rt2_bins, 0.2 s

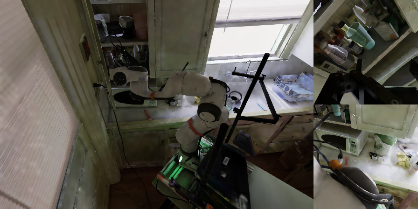R 528 24 592, 63 -67 -39, -72 -31 -63, 77. Camera -270 655 1197, 48 -55 -69, -76 -65 0

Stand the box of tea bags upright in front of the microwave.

0 152 99 107 116 152 128 10
